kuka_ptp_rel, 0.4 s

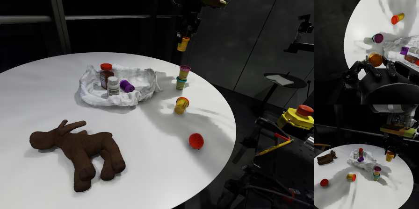R joints -16 26 -2 -102 3 130 -9, 629 -194 207, 1 2 -100, 18 98 2, 51. Camera 287 464 351, 45 -69 -57, -78 -61 13

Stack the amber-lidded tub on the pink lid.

PTP_REL {A1 1.69, A2 -0.51, A3 0.18, A4 -7.08, A5 -0.51, A6 6.45, A7 2.35}
GRIP(11.0)
